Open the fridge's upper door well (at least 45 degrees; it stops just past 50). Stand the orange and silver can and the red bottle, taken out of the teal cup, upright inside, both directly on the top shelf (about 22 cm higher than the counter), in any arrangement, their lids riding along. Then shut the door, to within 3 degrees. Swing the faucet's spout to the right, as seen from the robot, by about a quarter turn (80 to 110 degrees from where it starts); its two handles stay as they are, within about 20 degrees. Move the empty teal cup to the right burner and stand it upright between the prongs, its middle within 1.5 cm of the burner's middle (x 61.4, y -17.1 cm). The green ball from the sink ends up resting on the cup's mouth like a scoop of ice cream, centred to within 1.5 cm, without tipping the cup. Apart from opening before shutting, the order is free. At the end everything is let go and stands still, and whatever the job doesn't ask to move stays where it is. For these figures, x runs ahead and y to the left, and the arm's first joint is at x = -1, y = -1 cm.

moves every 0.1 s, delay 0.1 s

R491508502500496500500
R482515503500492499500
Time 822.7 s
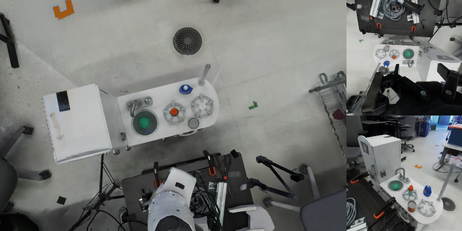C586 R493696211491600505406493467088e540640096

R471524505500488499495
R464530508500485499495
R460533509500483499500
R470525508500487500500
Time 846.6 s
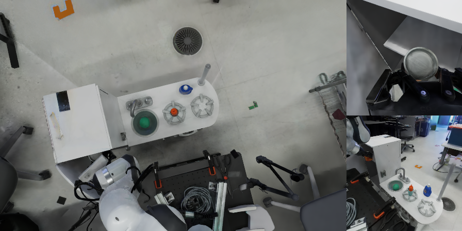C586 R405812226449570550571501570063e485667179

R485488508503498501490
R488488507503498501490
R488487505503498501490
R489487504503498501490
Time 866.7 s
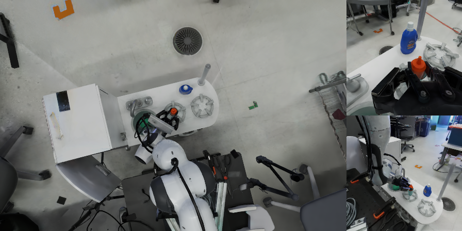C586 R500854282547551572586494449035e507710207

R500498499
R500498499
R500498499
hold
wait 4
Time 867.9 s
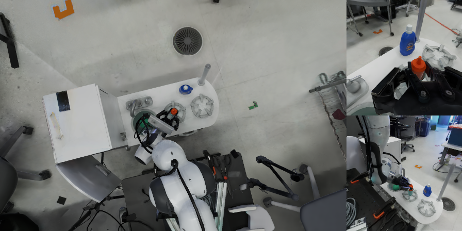C586 R501850282547550572585493449035e507706207

R489433483498495502490
R478433472496490503490
R471447463495486503490
R468461460494484504490e500444478
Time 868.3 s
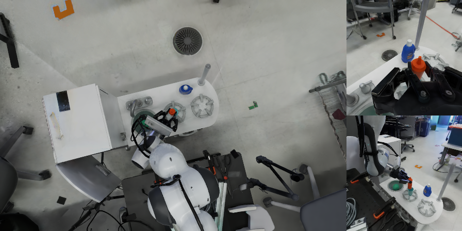C586 R497833279545551574587493452035e507691204

R466471462494482504490e499454479
R473481472495485504490
R472483474496485504490
R469483474496485505490
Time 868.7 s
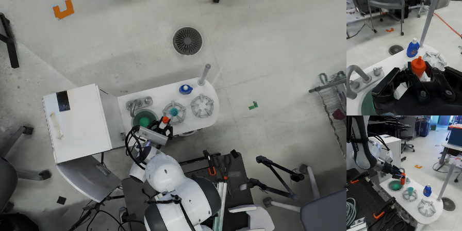C586 R489824268534555576593492465035e506677198

R464481471495484506490
R469483476496486506490
R468481476496486506490
R466481475496485506490
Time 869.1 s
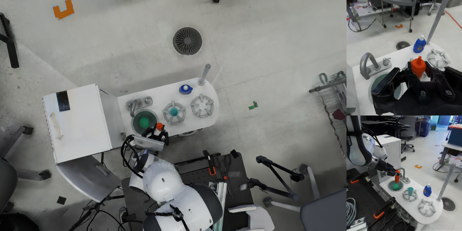C586 R481819260523559578597492477035e506670194

R462480472496483506490
R467483477497486505490
R466482476497486505490
R464482475498485505490
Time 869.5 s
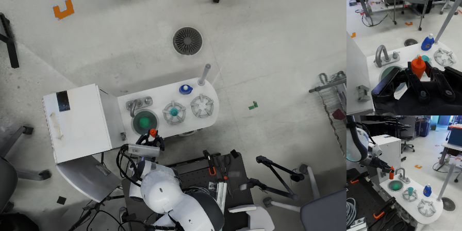C586 R473815252512562578599494490035e506664189

R460481472497483505490
R466484477498486505490
R465483477499486505490
R462483476499485505490
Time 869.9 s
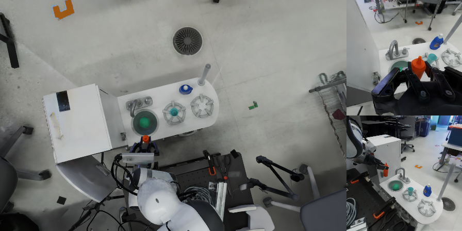C586 R465810244501563578600495503035e506660185

R457483472499484506490
R463486477499486506490
R462486477500486506490
R460487476501486506490
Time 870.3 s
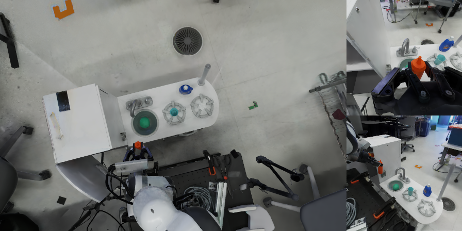C586 R456807237490563577599496516035e504657181

R455487473502484506490
R461488478502487506490
R459488479504487506490
R457487480505486506490
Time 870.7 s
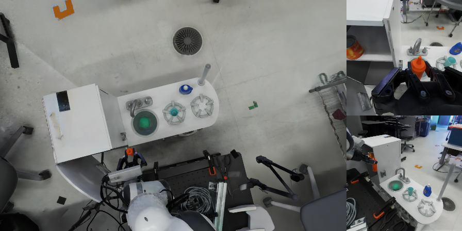C586 R446804230479561576596497529035e502655178

R452487478506485506490
R459489482505487506490
R456488488505487505490e487502494
R456489494506487504490e488503495
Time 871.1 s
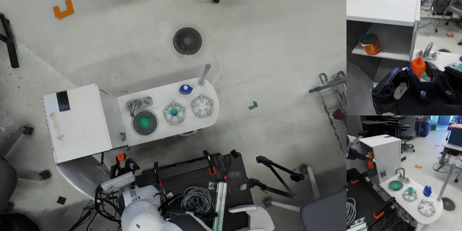C586 R436802223469557576591497540035e499655176

R455489498506487504490
R458490501506488503490
R466493504504490503490
R473496509503492501490
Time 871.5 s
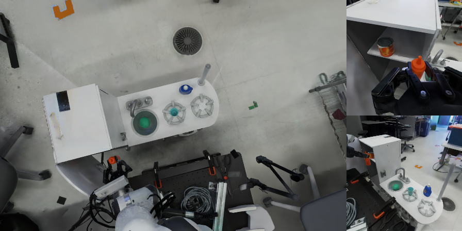C586 R427798221460552575587496549035e497655174

R477498513503494501490
R479499515502495500490
R479501514502495500490
R479502512501495500490
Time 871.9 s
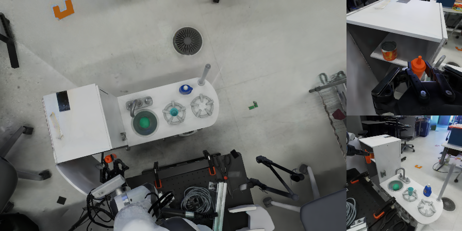C586 R423796223457549576585493552035e496655174

R480504511500495500490
R480505511500495500490
R481506510499495500490e491509505
R483508508499495500490e492508504
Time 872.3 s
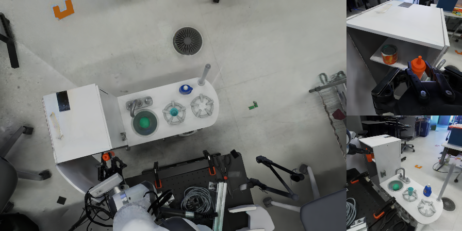C586 R421794225457548577584491553035e496655174

R484508505498496500490
R485508503498496501490
R486508503497497501490
R487508503497497501490
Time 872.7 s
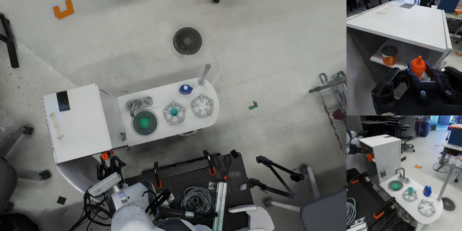C586 R420794226456547577584490554035e495655173

R488508504497497501490
R489507504498497501490
R493506503
R496504501
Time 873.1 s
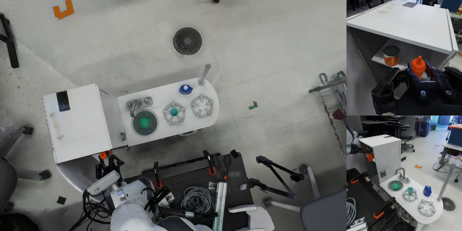C586 R418796227454548575582491556035e494656174

R498502499
hold
R500498499
R501497499
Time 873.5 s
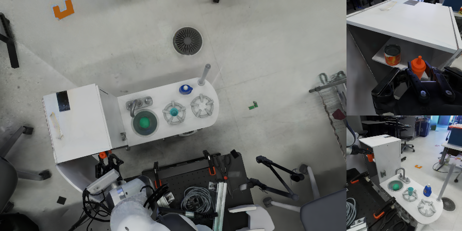C586 R417797227454549574582491557035e494657175

R501497499
R501497499
R501497499
R501497499
R501497499
R501497499
R501497499
R501497499
R501498499
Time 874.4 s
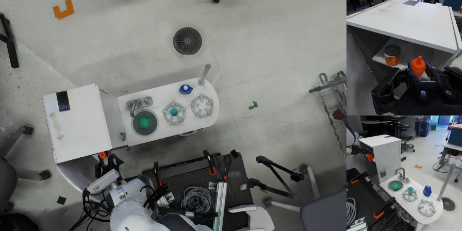C586 R417797227453548574582492557035e494657175

R501499498
R501499498
hold
hold
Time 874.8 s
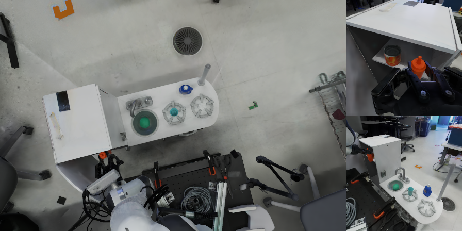C586 R417797227453548574582492557035e494657175

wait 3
R492504509500502500490
R484507518500504500490
R478510525500505500490
R476515527499506499490
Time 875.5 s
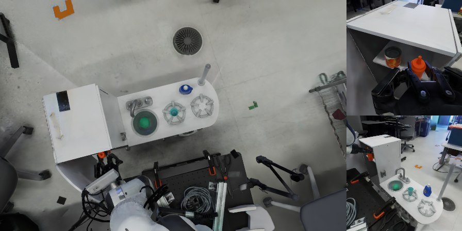C586 R415795229453547575582493556035e494657175

R478521525499506498490
R483522520499505497490
R487523517499504496490
R489522515499503496490
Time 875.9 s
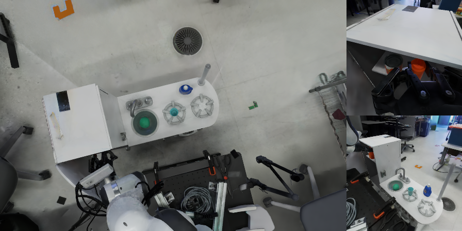C586 R410796234455546576585495553035e492661178

R491520515499503495490
R492519514499503495490e486517506
R493518514500503495490e486517504
R493518513500503496490
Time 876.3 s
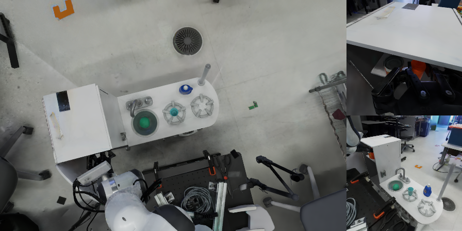C586 R407798237456547577585495552035e490663179

R493518512500503496490
R495517511500502496490
R497516509500502496490
R499515508500502495490
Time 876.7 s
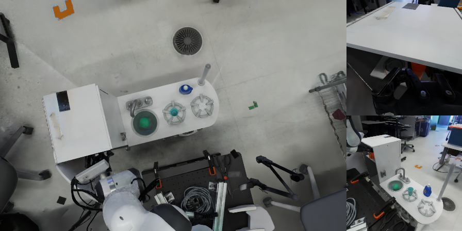C586 R406799238457547577586495551035e488665180

R500514507500502495490
R500513507500502495490
R500513506500502496490
R500512505500501497490
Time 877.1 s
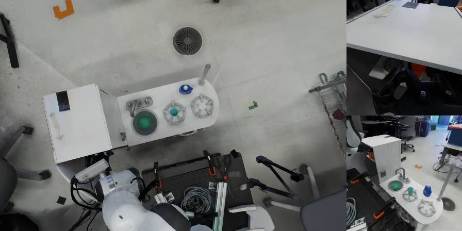C586 R406800239458547578586494550035e488666180

R499509503
R500506502
R500502501
hold
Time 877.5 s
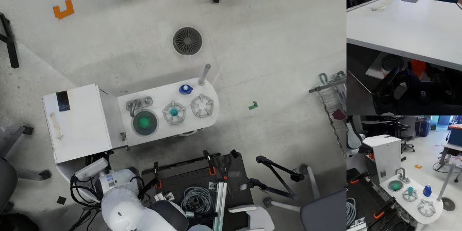C586 R405803240460548578587492550035e487668181

R500497500
R501497499
R501497499
R501497499
R501497499
R501497499
R501497499
R501497499
R501497499
R501498499
R502498499
R502499499
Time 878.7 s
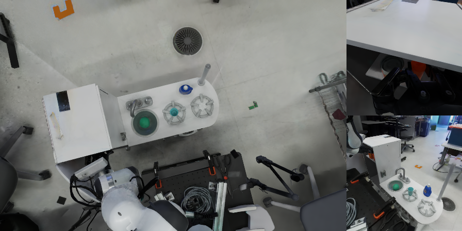C586 R405803240460548578587492550035e486668181

R502500499
hold
hold
hold
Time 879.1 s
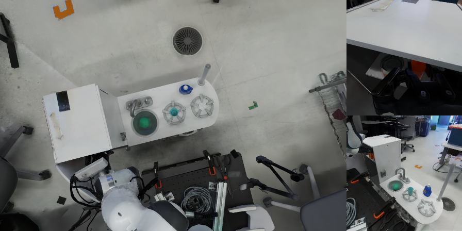C586 R405802240460548578586492550035e487668181

R500500501500500500527
R500500501500500500527
R500500501500500500527
R500500501500500500520
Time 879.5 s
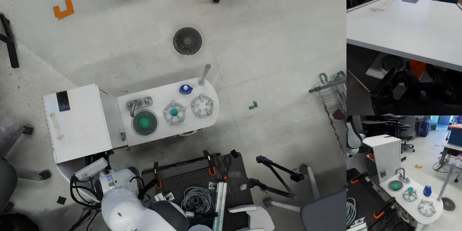C586 R405802240460548578586492550046e487668181

R500500500500500500511
hold
hold
hold
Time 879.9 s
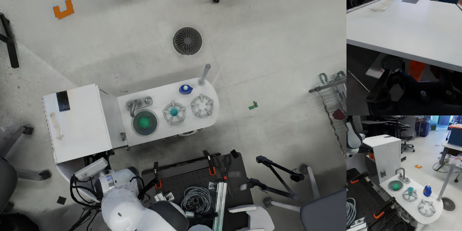C586 R405802240460548578586492550062e487668181

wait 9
R507498489500497500500
R513495477500494500500
R521489468500492500494
R526482463500491501494
R525479467500492502495
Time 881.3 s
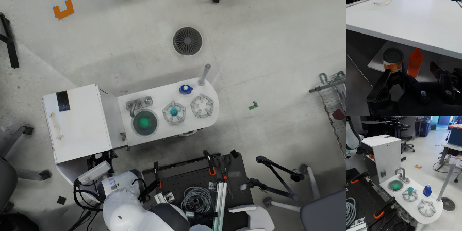C586 R409803234458550575584491553058e488665179

R527467465500495503492
R529457462499499504492
R530446457498502504484
R532439454497505503491
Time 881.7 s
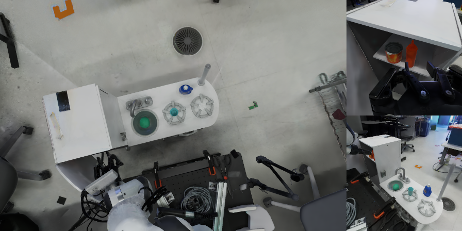C586 R417797224455551573582492556046e493656172

R534435453496507502483
R535432453495509502491
R531431452494509502482
R526431451493508502490
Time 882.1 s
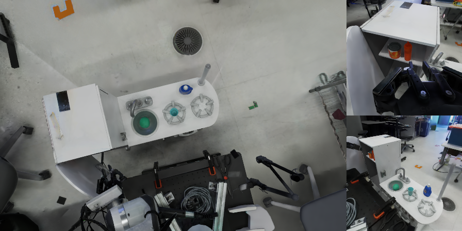C586 R426782211460556572587496550028e503642155

R506435449490505500482
R489440449487502500490
R472456459486498499487
R462473470486495499500
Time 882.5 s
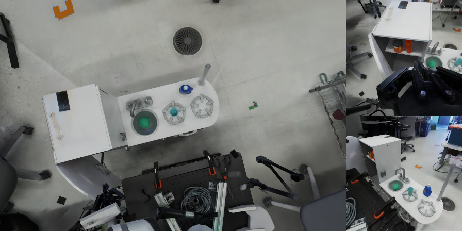C586 R427764193465568565590505543007e516634134

R456488479486494499500
R464498489490495498500
R459505492489494498500
R455509491488494497500
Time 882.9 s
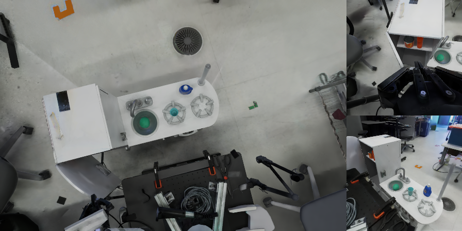C586 R419759187463574557588510546004e518633130

R447511490485493497490
R456511494488494498496
R459519495489494498496
R464526495490494498500
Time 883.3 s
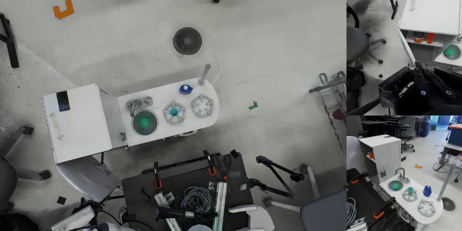C586 R408759184461580546587514548000e514634137

R466528496491494498500
R467528497491495498500
R473522498493496499500
R480521500495497499500
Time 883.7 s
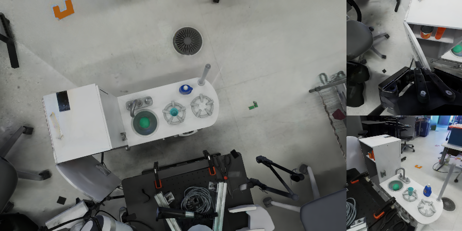C586 R401765183461583539585517549000e508637144

R486519501497497499500
R489518503499497499500
R491517504
R491516505
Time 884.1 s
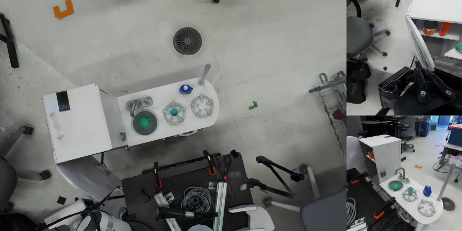C586 R400769182461585536585518550000e505639149

R492516505
R491516505
R491514504
R491511504
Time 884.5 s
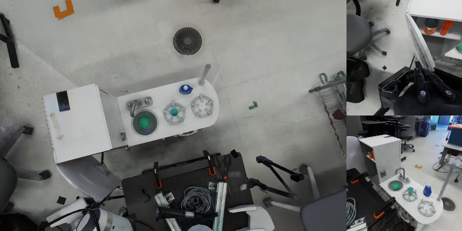C586 R400772182461585535584518551000e504640151

R491508504
R491506504
R491505504
R492505504
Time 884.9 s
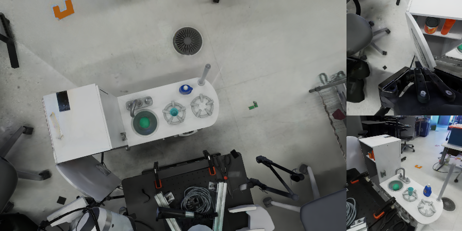C586 R399773182461585534584518551000e502641153

R495504503
R497503502
hold
hold
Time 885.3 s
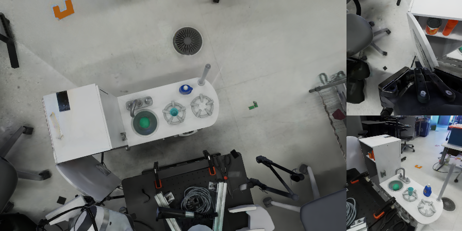C586 R397775183460585535584518551000e501642154

R501498500
R502498500
R502498500
R502498500
R502498500
R502498500
R502498500
R502498500
R502498500
R502499500
R502499500
R502500500
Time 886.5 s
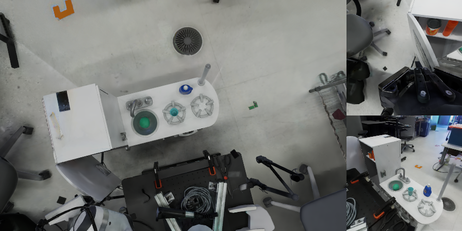C586 R397774183460585535584518551000e501642154

R503500500
R502501500
R502501500
hold
hold
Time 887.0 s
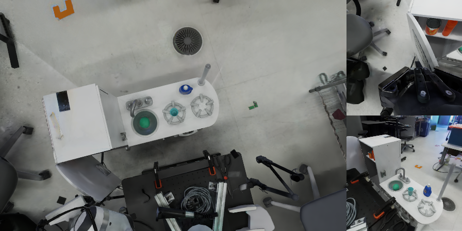C586 R398774183461585535584518551000e501642154

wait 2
R507500509498502500500
R514500518496505500500
R519500523491510500500
R520500522486515499500
R519500521484517499500
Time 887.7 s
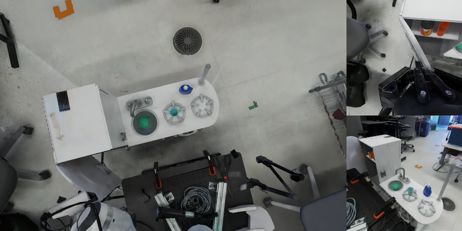C586 R401775189463586535588519544000e502642155

R518500520484517498500
R517500520484517498500
R515500520484517498500
R514500522485517498500
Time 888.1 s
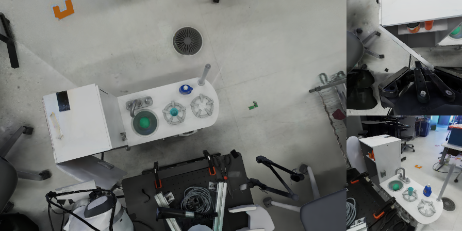C586 R407775197472592527595524518000e506641156

R514501525486518497500
R511501526487518496500
R508501527487519495500
R502500528487519495500
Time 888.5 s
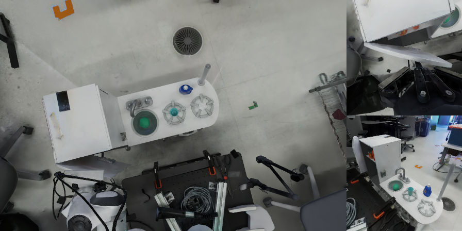C586 R412775203479596521598522497000e508641158

R497501527486519496500
R493503527486519496500
R491504528485520496500
R488505526486519496500
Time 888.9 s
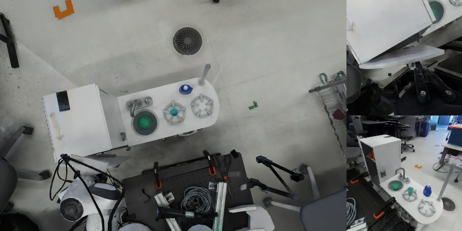C586 R416773211489598516596514474000e508642161

R487506524487518497500
R486506520489516498500
R487507514491511499500
R487506511492509499500
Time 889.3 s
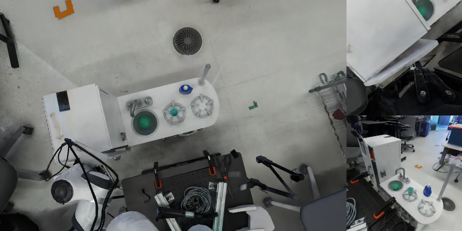C586 R415773218496599509590507457000e507645166

R487506509492508499500
R487505509492508499500
R487505510493508499500
R487505510493508499500
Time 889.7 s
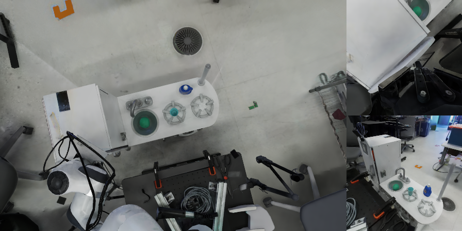C586 R415774221499600506586504450000e506647169

R488505509493507500500
R488505506494505501500
R488505504494503501500
R489505504495502501500
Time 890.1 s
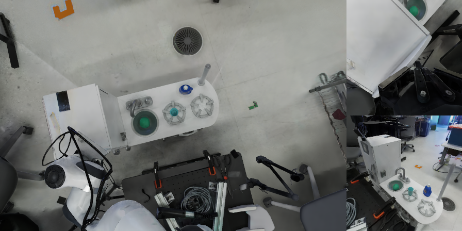C586 R415774223502600504583501444000e505649171

R489505504496501502500
R489505504496501502500
R489505504496501502500
R489504505497500502500
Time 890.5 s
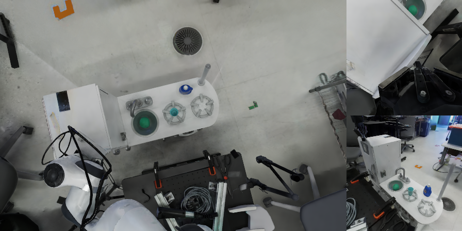C586 R414774223502600502582500443000e505649172

R491503505
R493501506
R496499507
R497498507
